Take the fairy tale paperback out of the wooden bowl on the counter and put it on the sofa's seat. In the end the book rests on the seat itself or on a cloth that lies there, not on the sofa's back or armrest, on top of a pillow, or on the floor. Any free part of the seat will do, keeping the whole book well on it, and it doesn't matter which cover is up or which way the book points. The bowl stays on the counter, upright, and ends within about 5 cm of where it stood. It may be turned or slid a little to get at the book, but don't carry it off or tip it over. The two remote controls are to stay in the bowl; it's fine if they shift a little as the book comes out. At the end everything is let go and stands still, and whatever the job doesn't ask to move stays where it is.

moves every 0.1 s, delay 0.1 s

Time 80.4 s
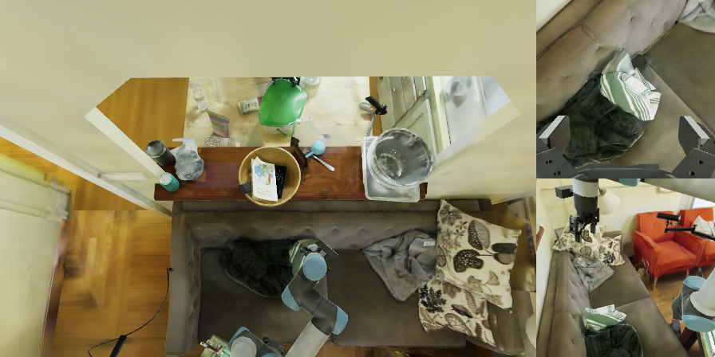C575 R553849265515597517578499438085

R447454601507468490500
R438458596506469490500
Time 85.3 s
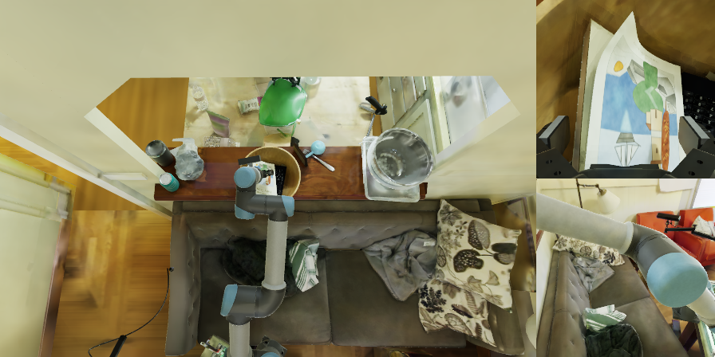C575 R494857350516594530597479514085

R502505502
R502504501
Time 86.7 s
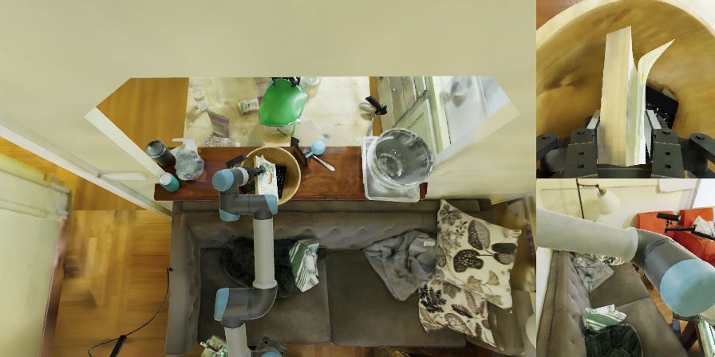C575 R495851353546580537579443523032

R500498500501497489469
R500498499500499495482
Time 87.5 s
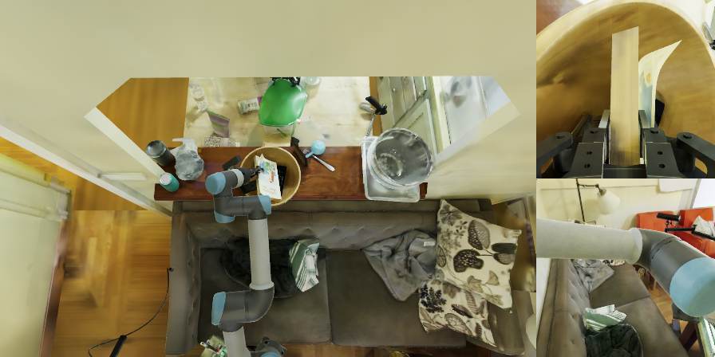C575 R495851353555574539571434525019

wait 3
R500483500503500501490
R500466500505500501490
R501453498506500501490
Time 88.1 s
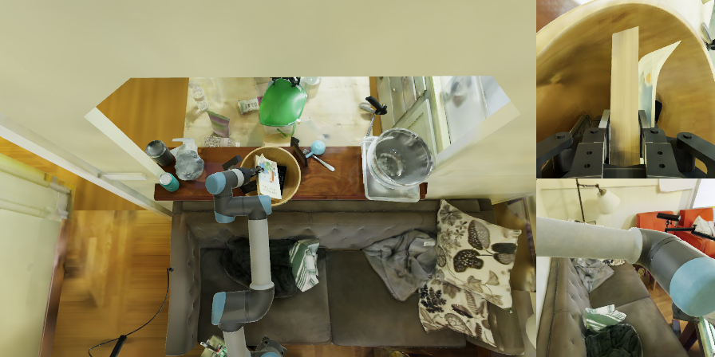C575 R495848353554574541571434524019

R502455496506500500490
R506459489504500500490
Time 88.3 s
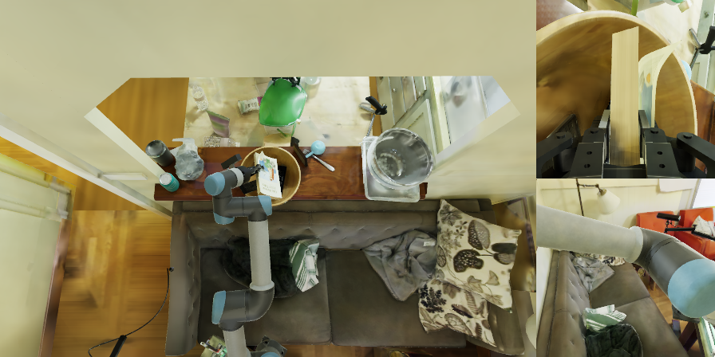C575 R495839352554572544572434521019

R509463484
R513462477501500500490
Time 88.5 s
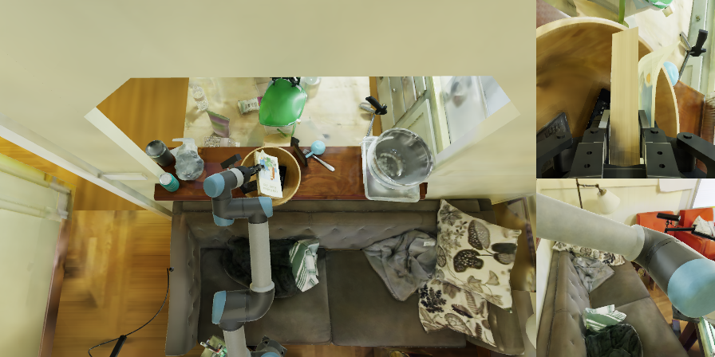C575 R496832350554571545572433520019

R513462475
R513462473502500500490
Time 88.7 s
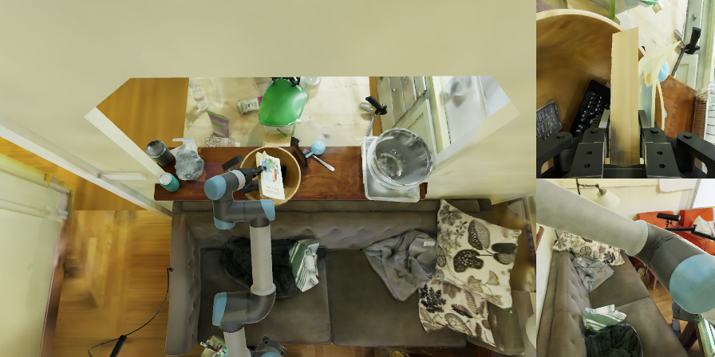C575 R499825347554571546572433520019

R513463473
R509476482
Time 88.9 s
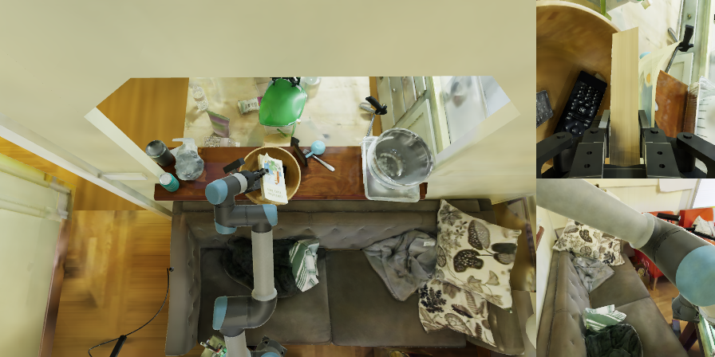C575 R501819342554570546572433519019

R504489492
hold
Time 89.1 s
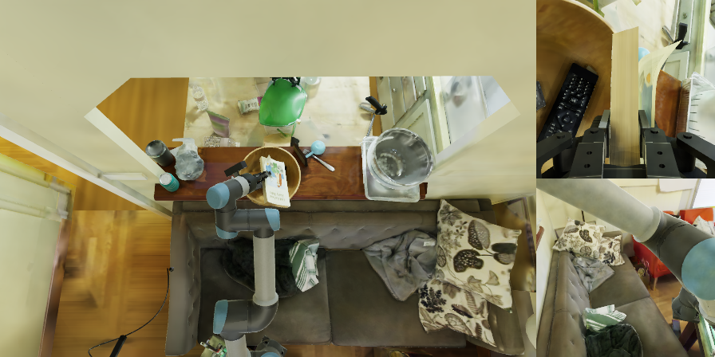C575 R503815339554570547572433518019

hold
hold
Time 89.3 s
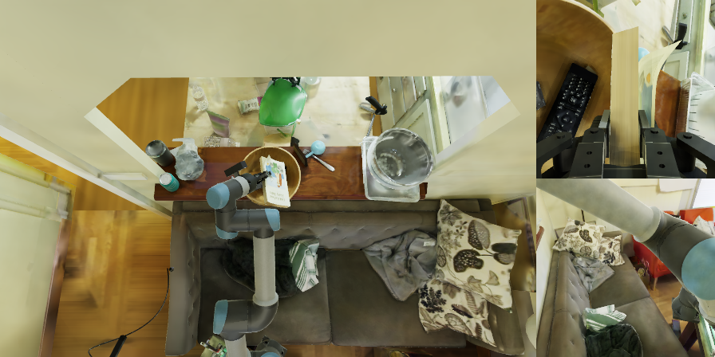C575 R503814339554570547572433518019

hold
R502500499
R507499497
R515497492501501501490
R524495487
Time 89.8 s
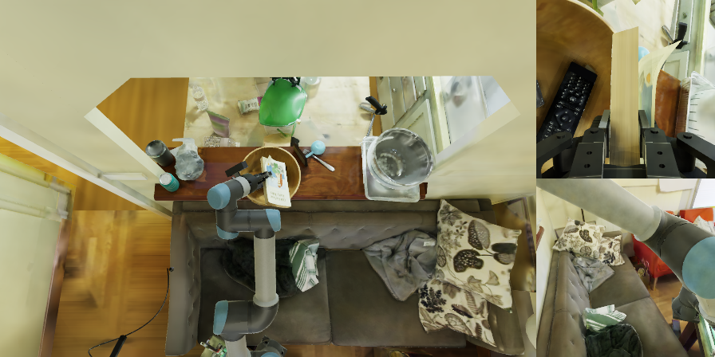C575 R504814338554570547572433518019

R532494482
R539494477500501501490
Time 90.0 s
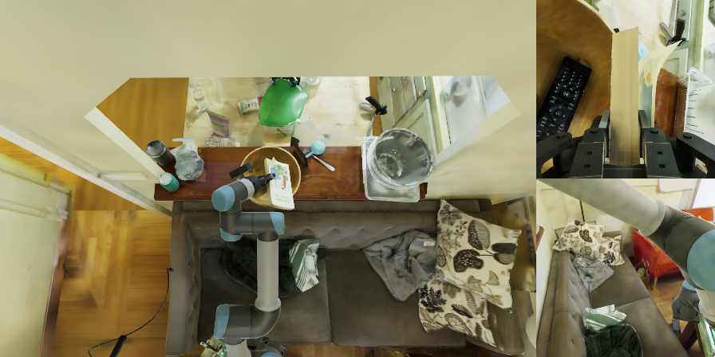C575 R509814336554570547572433517019

R543496470501501502490
R546498464
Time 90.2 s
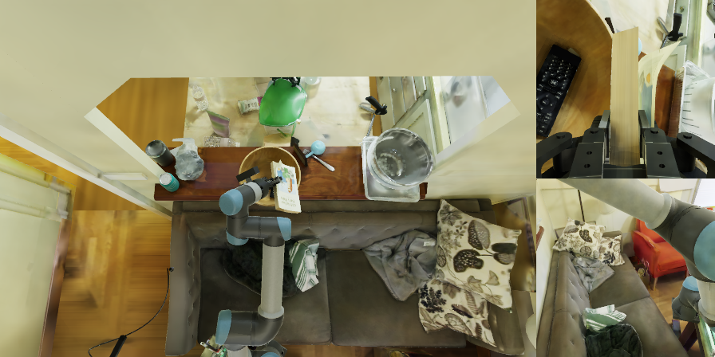C575 R516813332553571546573434517019

R547501457501501502490
R547504452501502501490
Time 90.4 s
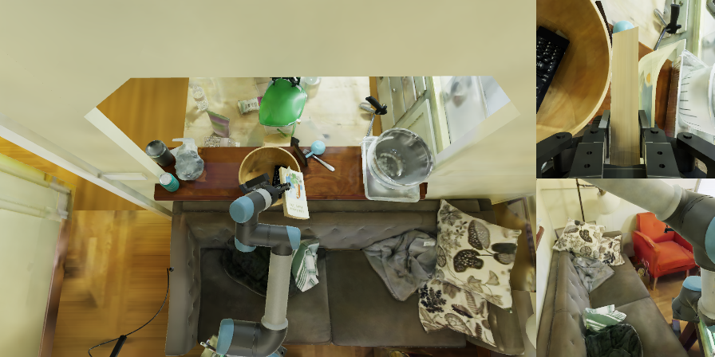C575 R524813326553571547574435516019

R546509446502502502490
R543513442502502501490
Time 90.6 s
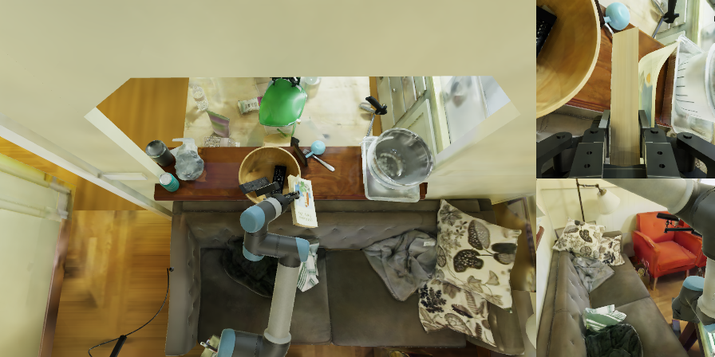C575 R533814317553571546575435515019

R539517438502501501490
R534521437502501500490
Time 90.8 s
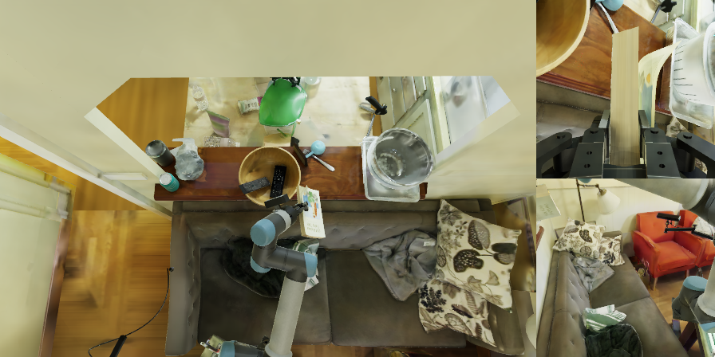C575 R541817307552571547575436514019

R529526436503501500490
R523529437
